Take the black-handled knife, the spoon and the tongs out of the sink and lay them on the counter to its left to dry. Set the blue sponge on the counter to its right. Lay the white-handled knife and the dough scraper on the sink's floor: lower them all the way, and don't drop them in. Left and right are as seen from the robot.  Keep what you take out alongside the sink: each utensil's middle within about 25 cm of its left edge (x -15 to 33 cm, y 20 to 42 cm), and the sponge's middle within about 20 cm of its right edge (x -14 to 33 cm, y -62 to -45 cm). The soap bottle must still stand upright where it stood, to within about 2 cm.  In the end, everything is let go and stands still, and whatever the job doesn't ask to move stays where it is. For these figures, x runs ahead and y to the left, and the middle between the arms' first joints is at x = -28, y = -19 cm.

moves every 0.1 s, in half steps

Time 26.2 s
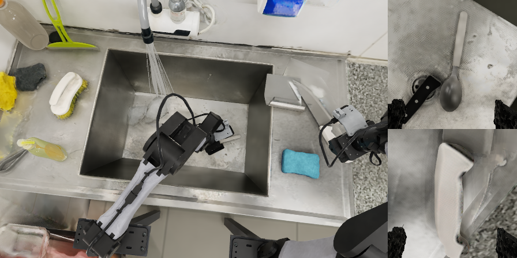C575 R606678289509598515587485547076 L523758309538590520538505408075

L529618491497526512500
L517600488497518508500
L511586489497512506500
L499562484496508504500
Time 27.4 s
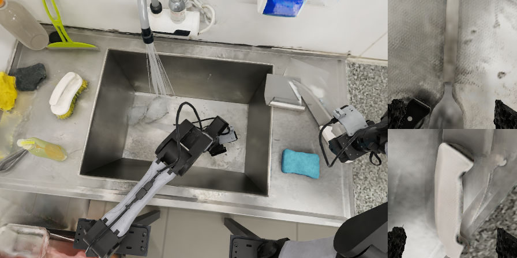C575 R606678289509598515587485547076 L526774309535592516530506405075

L508496499
L508496501
L506496501
L506496501
L506496501
L506496501
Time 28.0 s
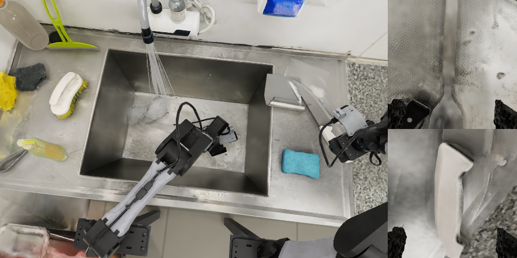C575 R606678289509598515587485547076 L527774309536592516529506404075

L504496502
hold
hold
hold
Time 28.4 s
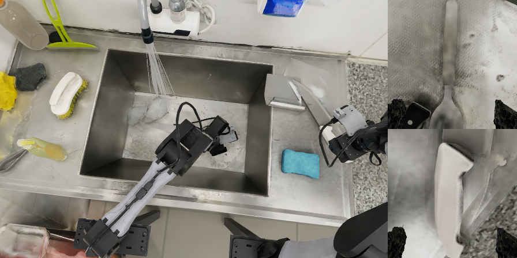C575 R606678289509598515587485547076 L527774309537592516529506404075

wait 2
R501516510502502498500 L504522500496502502500
R502532520504504498500 L508544499494502505500
R502546520 L516558503496504504500
R502550520 L509564493493502507500
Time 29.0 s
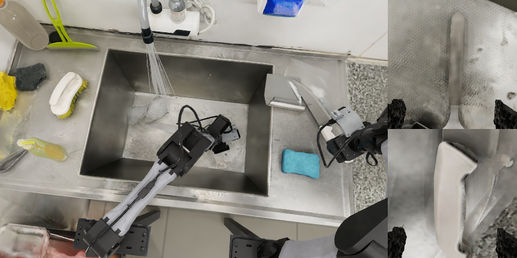C575 R606683289508599514587486547076 L531778313539590518528507404075

R503542516 L501558486491502509500
R503534516 L499548488493500507500
R504526518502502498500 L497536492493500507500
R501524516 L497530494495500507500
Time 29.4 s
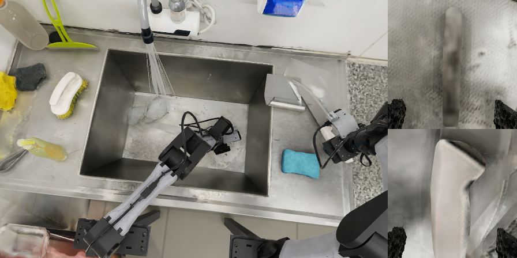C575 R606688289508599514588486546076 L533784313539591517527507404075

R499520514 L497524494494500505500
R499514512 L497522492494500505500
R497512510 L491522487493500507500
R495514509500502500500 L486524481493500507500
